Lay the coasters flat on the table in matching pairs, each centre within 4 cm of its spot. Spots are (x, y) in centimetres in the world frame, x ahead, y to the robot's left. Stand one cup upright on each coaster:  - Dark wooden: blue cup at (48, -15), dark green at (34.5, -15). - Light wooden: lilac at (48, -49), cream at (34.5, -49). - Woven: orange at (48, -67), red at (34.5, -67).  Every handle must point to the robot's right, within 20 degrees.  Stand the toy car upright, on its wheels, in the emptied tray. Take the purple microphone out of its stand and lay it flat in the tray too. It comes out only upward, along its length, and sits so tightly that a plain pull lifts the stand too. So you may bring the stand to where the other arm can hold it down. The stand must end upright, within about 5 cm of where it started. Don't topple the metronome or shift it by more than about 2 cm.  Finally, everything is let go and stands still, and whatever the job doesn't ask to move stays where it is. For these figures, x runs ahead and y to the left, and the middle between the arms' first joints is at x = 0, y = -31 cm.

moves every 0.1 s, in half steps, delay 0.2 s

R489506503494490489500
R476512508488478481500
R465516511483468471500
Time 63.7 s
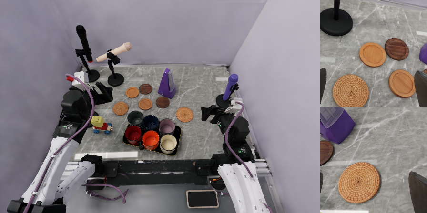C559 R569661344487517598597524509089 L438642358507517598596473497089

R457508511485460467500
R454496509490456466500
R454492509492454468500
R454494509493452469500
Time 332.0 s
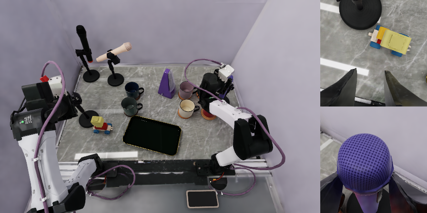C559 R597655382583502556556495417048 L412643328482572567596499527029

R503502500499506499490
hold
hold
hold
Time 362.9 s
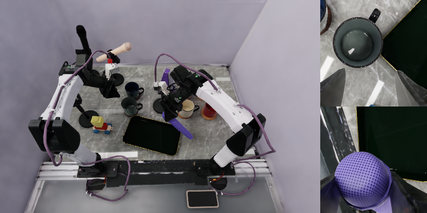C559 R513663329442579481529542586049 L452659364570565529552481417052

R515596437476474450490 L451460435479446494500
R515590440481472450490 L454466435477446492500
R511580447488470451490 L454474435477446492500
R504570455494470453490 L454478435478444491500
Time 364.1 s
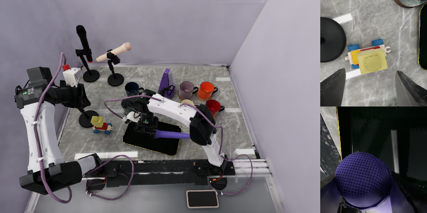C559 R493692319495597478513523597049 L418648341522575562597490478052

R459520503531488485490 L482496469495460487500
R463518501529490486490 L488496472497462486500
R472522495524490486490 L482492469500458489500
R487524493516494485490 L479494467500454489500
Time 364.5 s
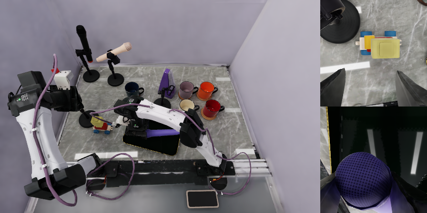C559 R483694320497600492507508599049 L411647337508577563600493496052

R499526499511496485490 L472494463501448490500
R504528501508498486490 L468494461503444491500
R511542497505498480490 L468494461503444491500
R511554494503498476490 L468494461505444491500
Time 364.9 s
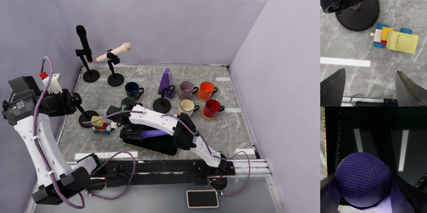C559 R479699320500600497506503600049 L404646330491577563598497517052

R512544493504498479490 L468494461507444493500
R515528490502496483490 L469494463508444494500
R521504489504496487490 L484494479510458493500
R520494491504496490490 L485492484511462491500
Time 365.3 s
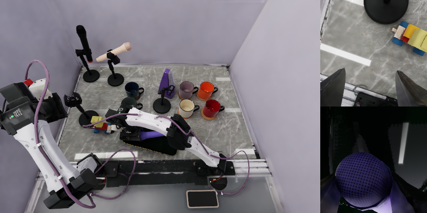C559 R479706320506600497506502600049 L397645322472576558591501541052

R520492491504496490490 L487494488511464491500
R518492490503496491490 L484492488512464493500
R518494490501496490490 L493494496514472491500
R517494491501498493490 L496494499515476492500
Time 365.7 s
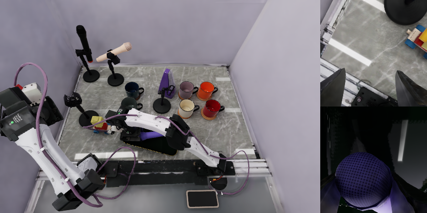C559 R479706320507600499506501600049 L393645318461575553583504555052

R514494497 L497492503515478492500
R508496500 L496492504515478492500
R503490503 L495490506517478494500
R499490501 L493490504517478494500
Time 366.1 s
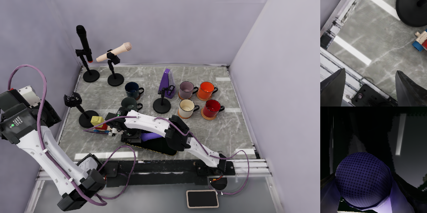C559 R481707319512599499504501600049 L391645314456575550578505562052

R499490501 L493490504518478495500
R499492501 L496490510518482495500
R499492501 L499490516517486494500
R496494502 L502490521517490494500
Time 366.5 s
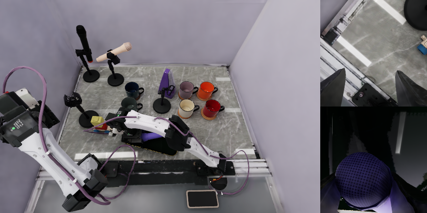C559 R481706319512599499504500600049 L390644311451573547573505568052

R496498502 L502490524517492494500
R496502502 L502490524517494494500
R496502502 L504492525517494494500
R496502502 L502492524517496494500
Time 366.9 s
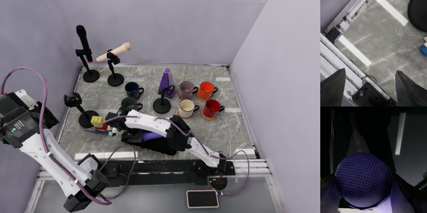C559 R481705319511599499504500600049 L389644311449573546571505570052

R496502502 L503494520514496494500
R496502502 L503496514510498495500
R496502502 L505500510505500494500
R496502502 L504500507
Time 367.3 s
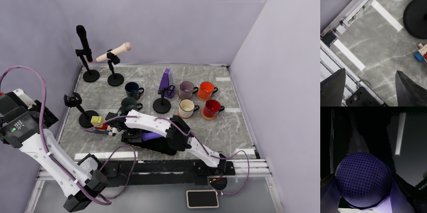C559 R481705319511599499504500600049 L389643313448571548568501573052

R496502502 L503502503
hold
hold
hold
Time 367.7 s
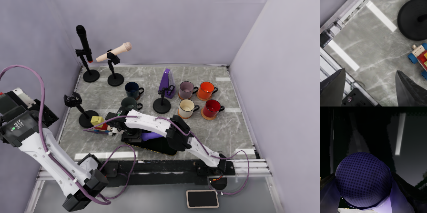C559 R481705319511599499504500600049 L389643314450571549569498573052

R500504500 L501498496
R500504500 L501498496
R500506500
R501504499
R501504499
R501504499
R501504499
R500504500
R500504500
R500504500
R501504499
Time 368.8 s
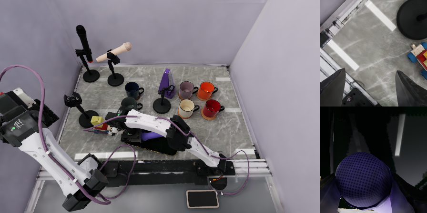C559 R481705319510599500505500600049 L390643314450572549569498572052

R500504500
R500504500
R501504499
R501504499
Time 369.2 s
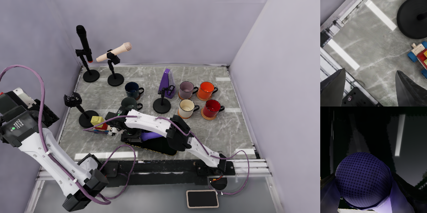C559 R481705319510600500505500600049 L390643313450571549569498572052

R497514497
R493524496
R491530495
R494534495
R497532494
R500530494
R500526494
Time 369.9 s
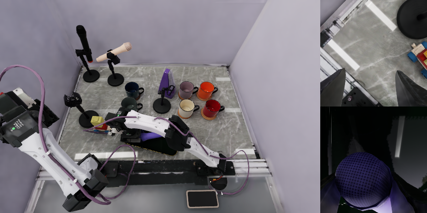C559 R479708320509600500505500600049 L390643313450571549569498572052

R500526494
R500528494
R500526494
R500524494
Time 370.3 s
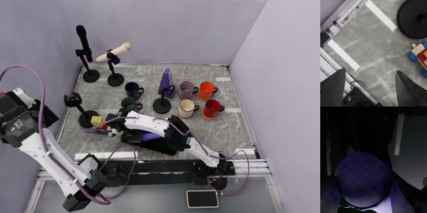C559 R480710319511599500505500600049 L390643313450571549569498572052

R494518495
R493516496
R493516496
R493516496
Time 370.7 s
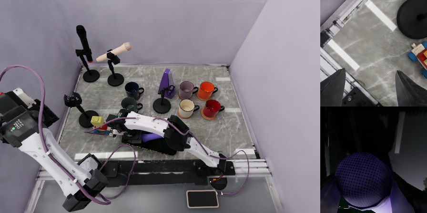C559 R481711319512599500505500600049 L390643313450571549569498572052

R494514497
R494514497
R494514497
R494512497
R494512497
R494512497
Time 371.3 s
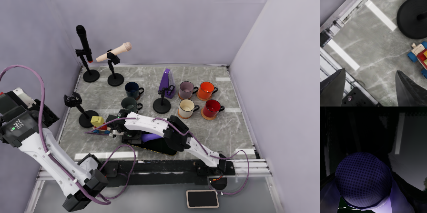C559 R481711319512599500505499600049 L390643313450571549569498572052

R494512497499500501518
R494512497499500501518
R494512497499500501517
R503500497
R508486497
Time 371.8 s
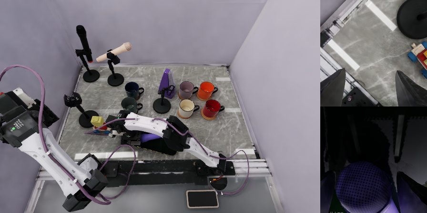C559 R479715319510600500505499600066 L390643313450571549569498572052

R508480500
R508480500
R508482500
R508482500
R506468500501500501500
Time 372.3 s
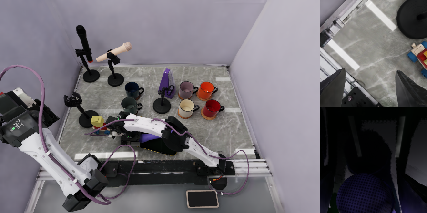C559 R479715319510599500505500600066 L390643313450571549569498572052

R503456503503500506500
R500430503505500513500
R496408504508500521500
R496394504509500525500
